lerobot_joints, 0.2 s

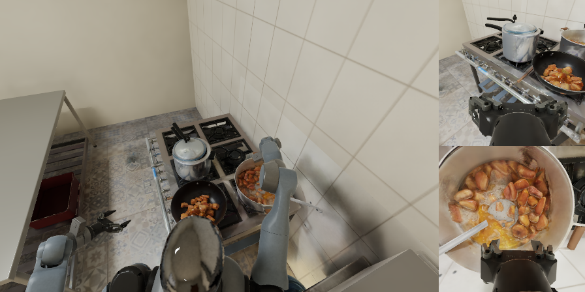R joints -115 -84 29 60 63 14 -50, 672 -325 197, 20 -21 -96, 93 35 12, 72. L joints 130 -52 -110 -123 -51 34 52, 297 440 235, 74 -33 -59, -40 -92 0, 103. Camera -97 -58 1174, 70 4 -71, 8 -100 2
{"right_j1.pos": -115.0, "right_j2.pos": -84.4, "right_j3.pos": 29.0, "right_j4.pos": 59.6, "right_j5.pos": 63.4, "right_j6.pos": 13.8, "right_j7.pos": -49.9, "right_grip.pos": 70, "left_j1.pos": 130.4, "left_j2.pos": -51.5, "left_j3.pos": -109.7, "left_j4.pos": -123.2, "left_j5.pos": -51.3, "left_j6.pos": 34.4, "left_j7.pos": 51.8, "left_grip.pos": 100}

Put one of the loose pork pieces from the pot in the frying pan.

{"right_j1.pos": -124.3, "right_j2.pos": -85.7, "right_j3.pos": 31.2, "right_j4.pos": 49.1, "right_j5.pos": 56.5, "right_j6.pos": 16.4, "right_j7.pos": -51.5, "right_grip.pos": 70, "left_j1.pos": 130.4, "left_j2.pos": -51.5, "left_j3.pos": -109.7, "left_j4.pos": -123.2, "left_j5.pos": -51.3, "left_j6.pos": 34.4, "left_j7.pos": 51.8, "left_grip.pos": 100}
